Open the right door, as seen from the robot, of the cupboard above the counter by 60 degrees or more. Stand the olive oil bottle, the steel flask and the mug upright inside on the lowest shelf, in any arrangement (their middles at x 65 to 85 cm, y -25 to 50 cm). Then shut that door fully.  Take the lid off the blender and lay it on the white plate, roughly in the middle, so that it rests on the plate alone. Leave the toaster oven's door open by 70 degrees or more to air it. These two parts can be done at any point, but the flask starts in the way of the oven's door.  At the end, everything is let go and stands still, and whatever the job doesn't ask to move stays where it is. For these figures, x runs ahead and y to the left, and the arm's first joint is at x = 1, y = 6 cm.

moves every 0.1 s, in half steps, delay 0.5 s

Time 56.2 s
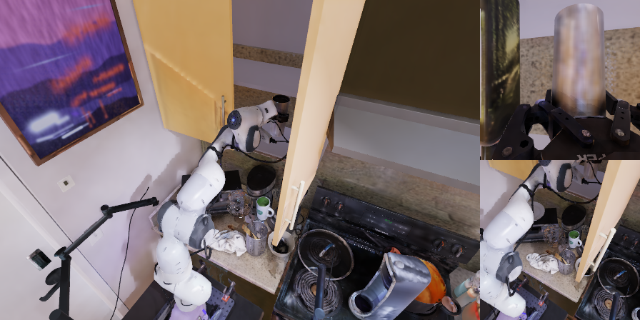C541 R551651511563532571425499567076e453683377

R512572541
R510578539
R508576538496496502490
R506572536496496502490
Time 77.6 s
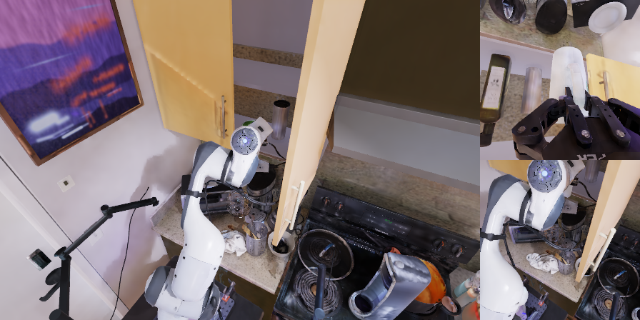C541 R511649453508560580400501510014e459691324

R537512622498508494490
R534512624498506494490
R535512618498506494490
R535516620498508492490
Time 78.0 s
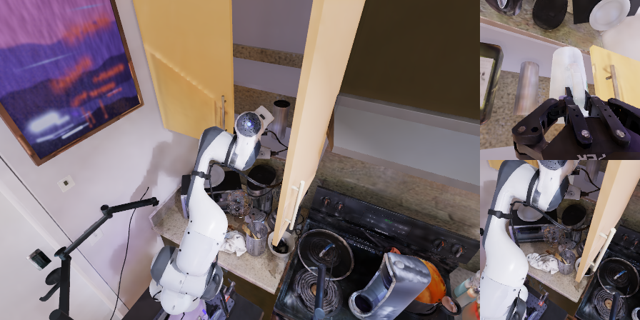C541 R513649468507562578400501508014e461686337

R535518614498508492490
R532516598498510492490
R530524583498510492490
R529526569500510490490
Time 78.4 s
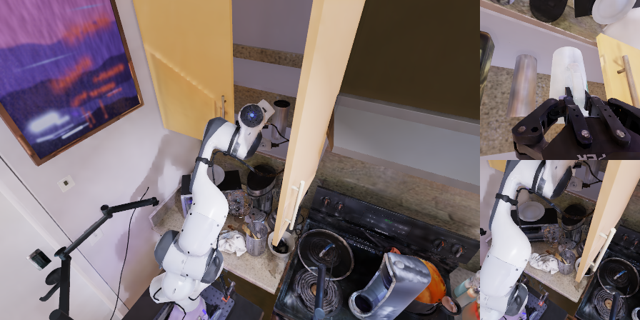C541 R515651483506562578400500508014e460683350

R527528557500508492490
R526532543500508494490e485498527
R525536531500506494490
R525538525500506494490
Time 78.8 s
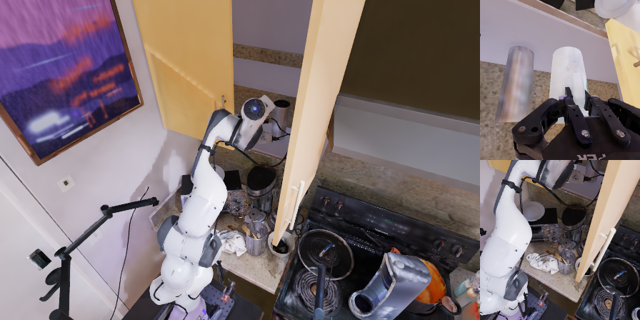C541 R516653494505563578400499507014e459682360

R523540521500506496490
R521542519498506496490
R519542517498506496490
R517542513500506496490
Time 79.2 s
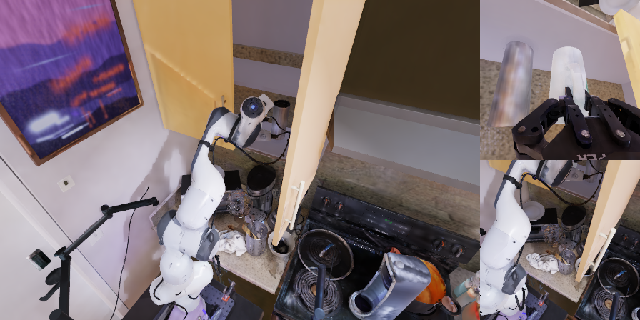C541 R517655500507562578400501509014e457682365

R518540511500506496490
R518536509498506496490
R518530507498506496490
R518526507498506494490
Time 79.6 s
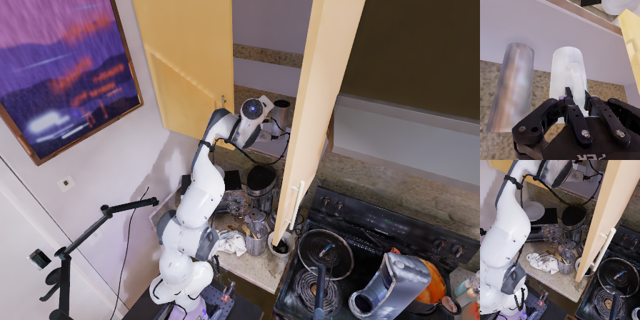C541 R518658501508563578400501509014e457682365

R520526509498506494490
R520526509498506494490
R516524507498506496490
R510516504
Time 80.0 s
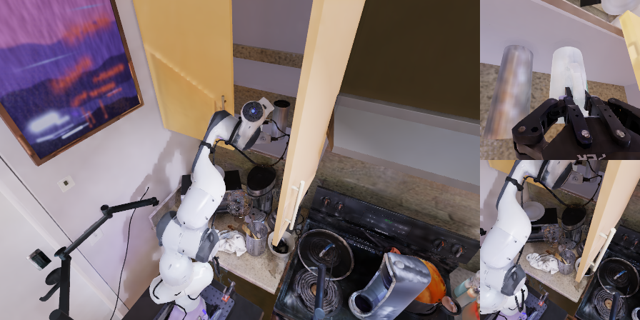C541 R518659501507562578400501509014e457682364

R504506502
hold
hold
hold
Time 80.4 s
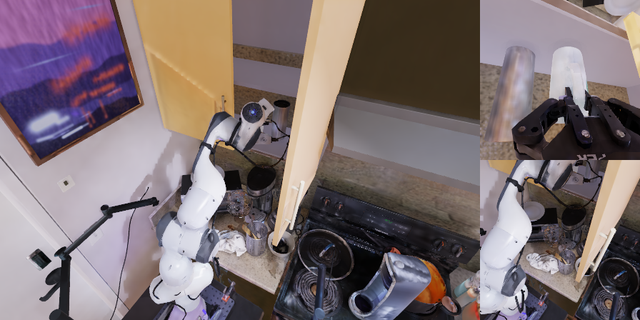C541 R519661502509562578401503510014e457682363

hold
hold
hold
hold
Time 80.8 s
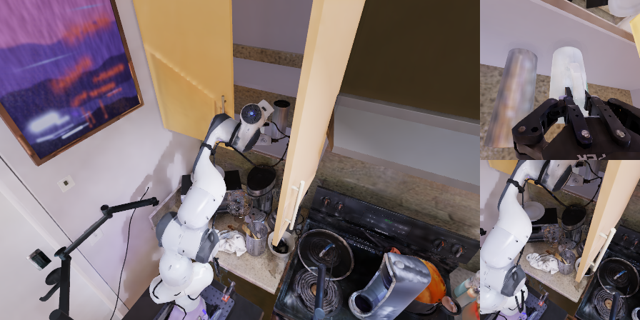C541 R520663503511562577401504511014e457682363

R500500500500500500532
R500500500500500500532
R500500500500500500532
R500508500496498500523
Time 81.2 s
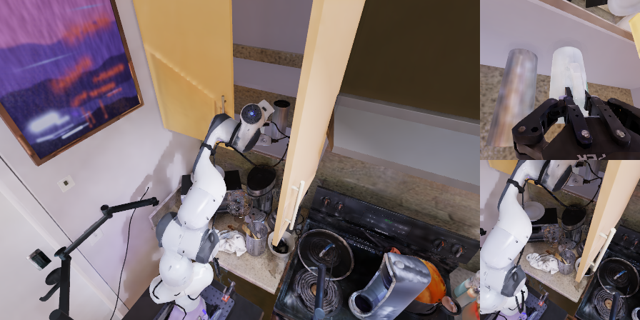C541 R520663502511562577401503512014e457682363

R502512500496500500514
R502514502496500500505
R502512502
R502512502
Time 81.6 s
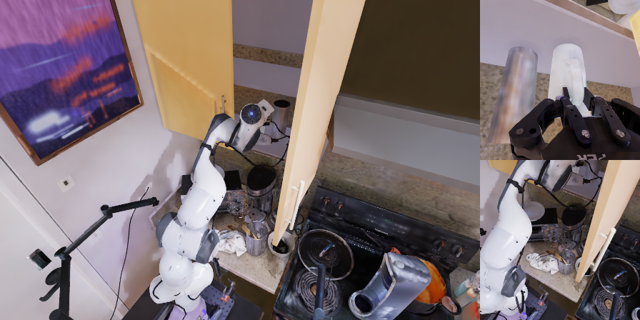C541 R520661502511561578401503512032e457682363

R502510500
R504508500
R504504498
hold
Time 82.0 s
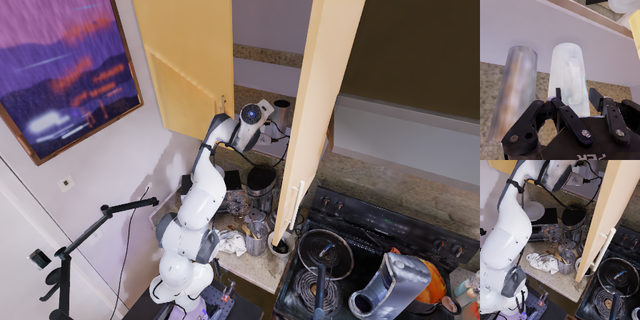C541 R520661502511561578401503512046e457682362

hold
R497494476
R492490452
R485486425
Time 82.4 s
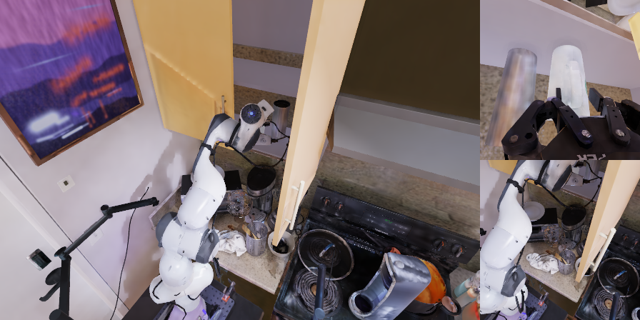C541 R520663502511562578401503512046e457682363

R476484405
R469484392502496506500
R468490410502496506500
R466496412502496506500
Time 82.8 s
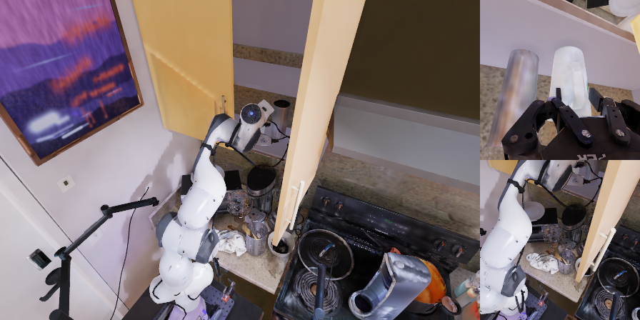C541 R521663502512563577401504512046e457682362

R466502412
R464506406
R468504420
R466506416502500504500
